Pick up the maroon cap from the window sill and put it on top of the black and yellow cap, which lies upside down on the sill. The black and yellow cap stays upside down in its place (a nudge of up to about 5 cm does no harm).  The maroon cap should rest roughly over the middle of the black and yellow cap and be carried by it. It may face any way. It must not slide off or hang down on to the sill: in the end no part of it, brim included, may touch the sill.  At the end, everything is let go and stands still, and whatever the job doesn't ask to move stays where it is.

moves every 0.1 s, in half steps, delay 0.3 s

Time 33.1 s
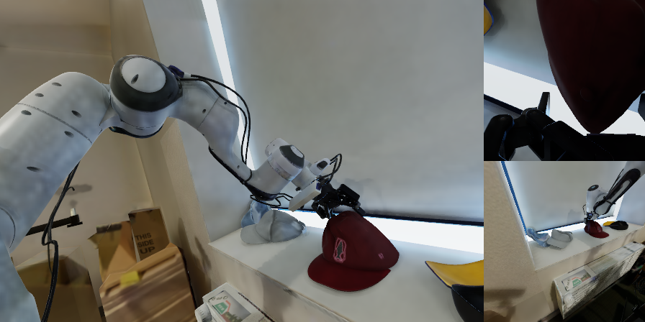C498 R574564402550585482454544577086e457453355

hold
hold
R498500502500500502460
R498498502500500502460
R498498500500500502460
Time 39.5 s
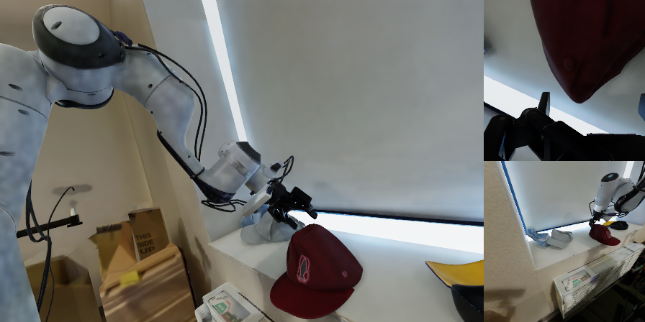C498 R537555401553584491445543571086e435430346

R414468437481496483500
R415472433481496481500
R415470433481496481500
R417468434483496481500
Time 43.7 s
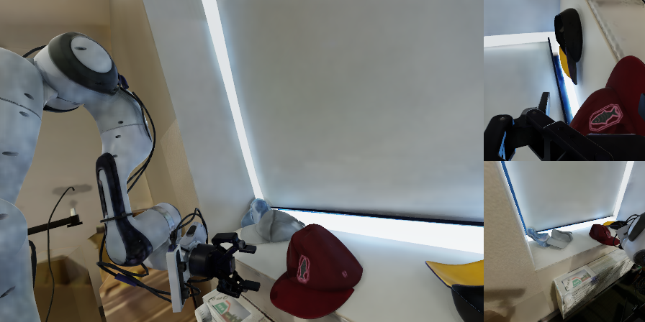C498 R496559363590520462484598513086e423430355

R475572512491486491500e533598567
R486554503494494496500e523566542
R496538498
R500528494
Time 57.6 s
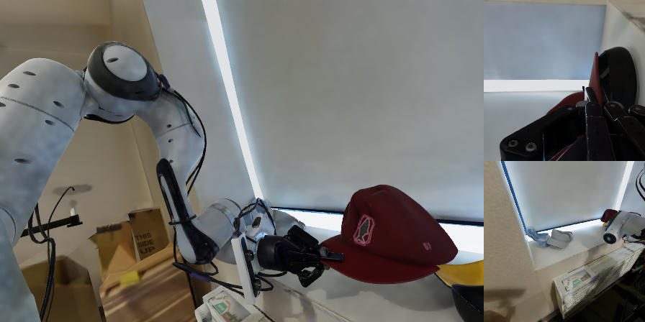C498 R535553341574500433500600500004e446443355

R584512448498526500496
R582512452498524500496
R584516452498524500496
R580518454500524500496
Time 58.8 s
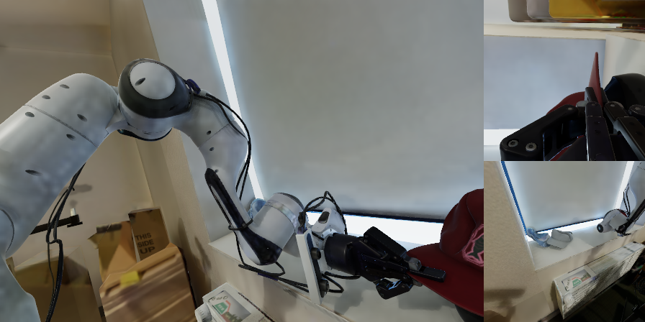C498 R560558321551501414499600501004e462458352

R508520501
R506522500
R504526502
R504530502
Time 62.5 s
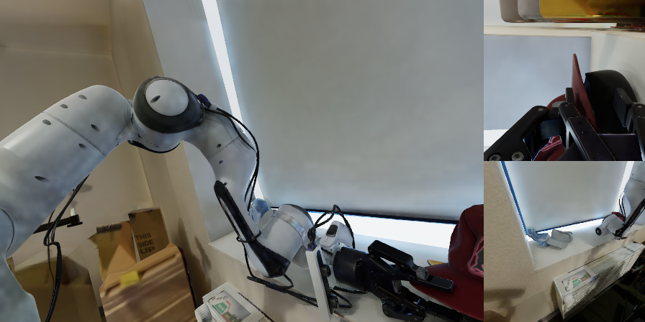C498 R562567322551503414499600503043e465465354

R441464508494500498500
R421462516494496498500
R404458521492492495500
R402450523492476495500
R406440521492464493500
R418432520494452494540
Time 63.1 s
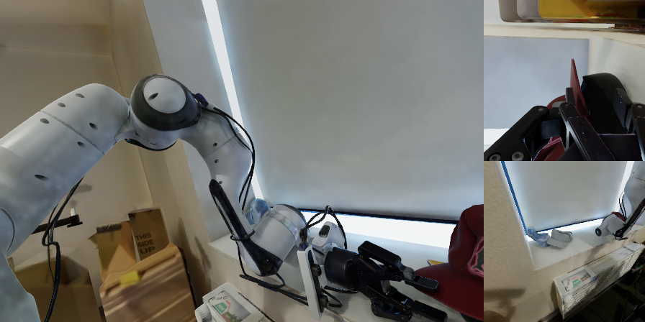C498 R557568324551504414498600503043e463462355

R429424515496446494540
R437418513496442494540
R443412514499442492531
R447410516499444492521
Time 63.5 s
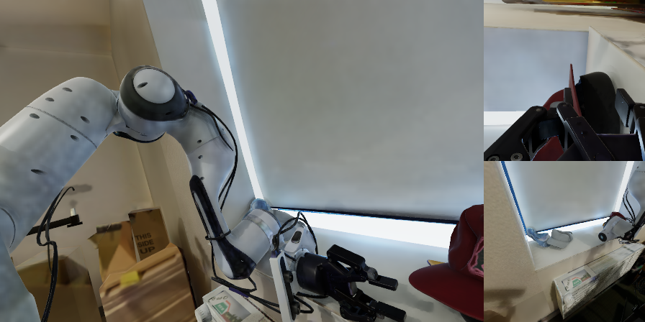C498 R546567329564503423497600502051e457455357

R455412517499450490511
R461416517501456490500
R475424514501468490500
R481428515501472488500
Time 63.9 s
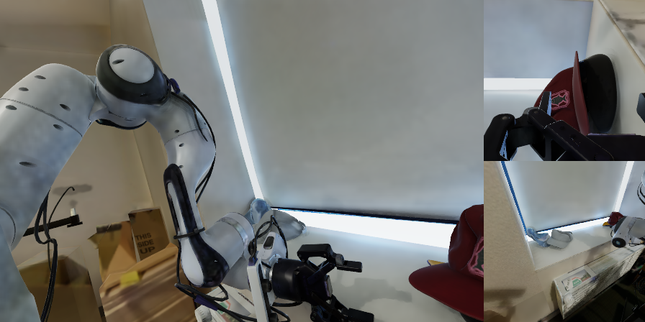C498 R538564331581504441495600500086e451446354

R487432515501474488500
R489434517501472488500
R489434517501472488500
R487434517501472486500
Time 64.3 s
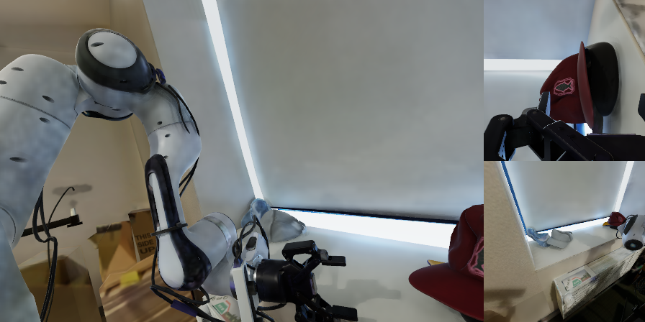C498 R534561332588505453494600500086e446440351

R489432517501474486500
R493434516501480486500
R497436514501484486500
R501438514501488484500
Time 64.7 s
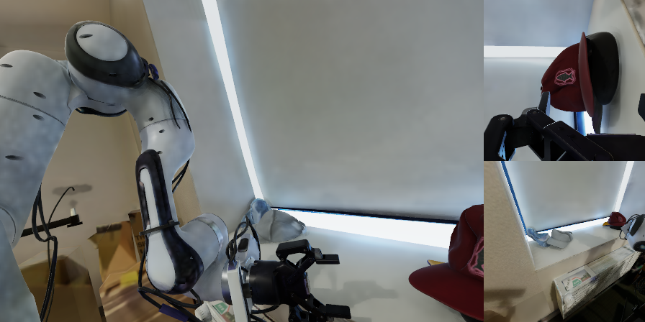C498 R531560333592506461494600500086e444438350

R505440514501488484500
R505442514499490484500
R507442513499490484500
R503446508499492486500
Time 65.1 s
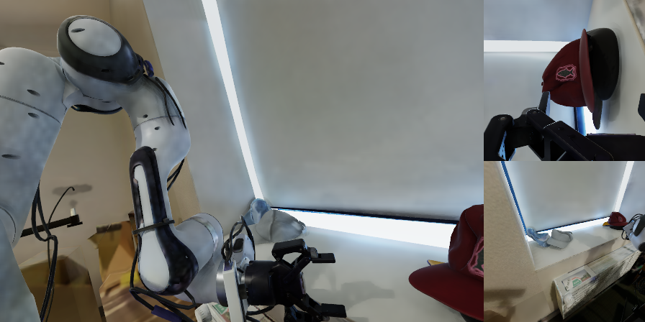C498 R530559334593507464493600500086e443436349

R502460506501494490500
R500476502500496494500
R500490500
hold
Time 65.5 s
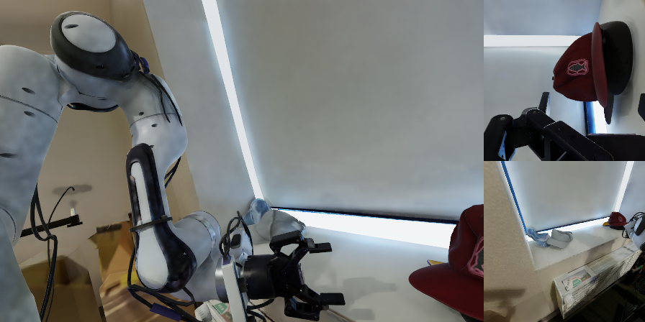C498 R531554335595502467498600500086e441434348

R502506500
R502506500
R502506500
R502506500
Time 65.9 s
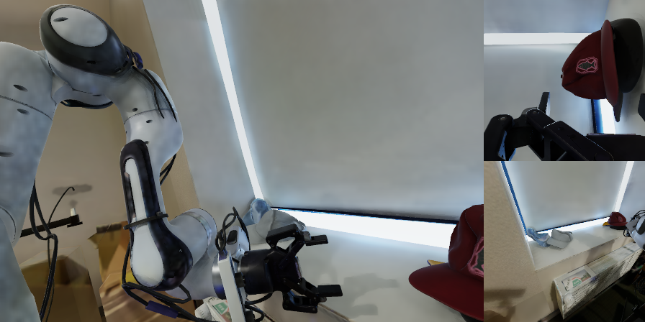C498 R530551335595500469500600501086e439433346

R502506500
R502506500
R502506500
R502506500
R504504500
R504502502
R504502502
R504500502
hold
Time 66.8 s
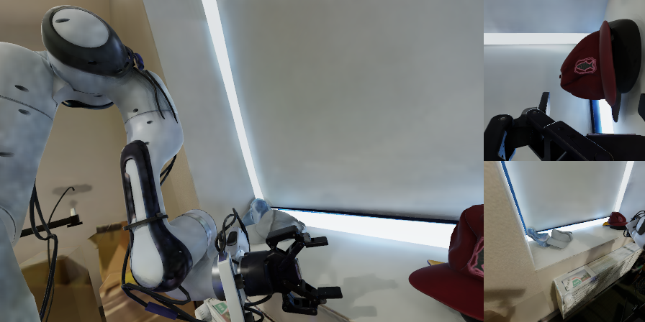C498 R530551335595500469500600500086e440433346

hold
hold
hold
hold
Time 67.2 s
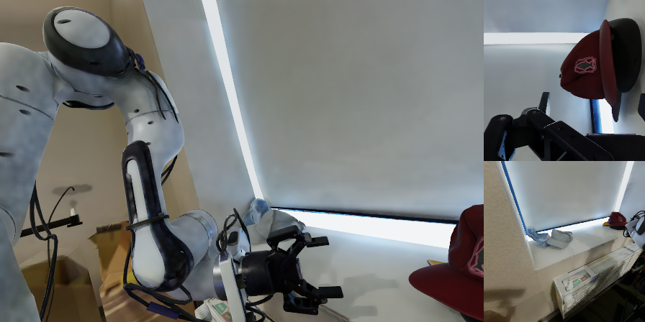C498 R531552335595500469500600500086e440433347

hold
hold
hold
hold
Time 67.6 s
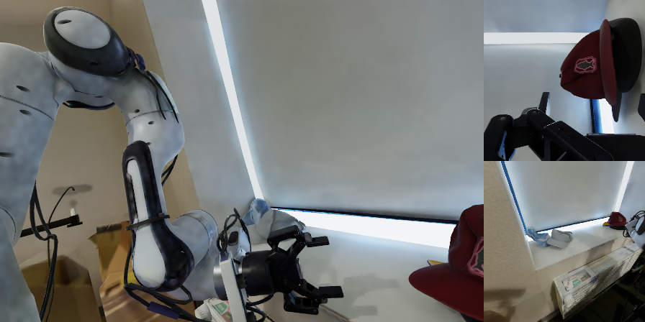C498 R531552335595500469500600500086e440433347

hold
hold
hold
hold
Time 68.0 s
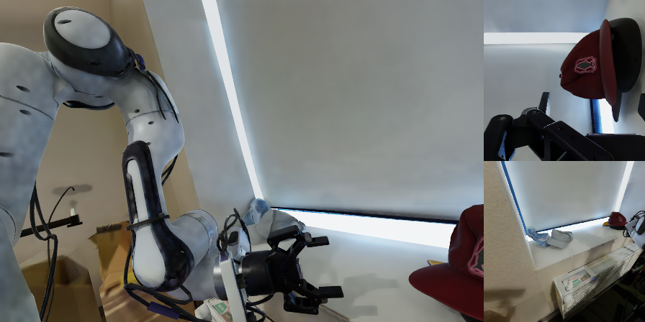C498 R531552335595500469500600500086e440433347

hold
hold
hold
hold
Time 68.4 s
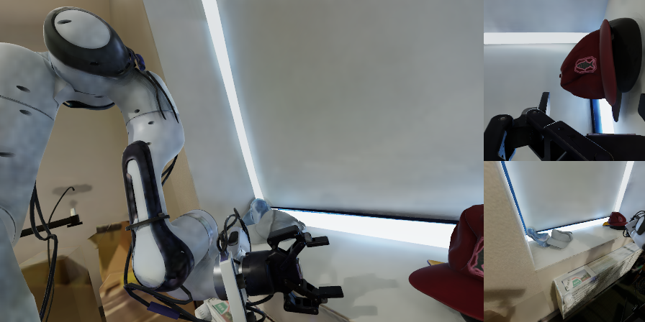C498 R531552335595500469500600500086e440433347

done
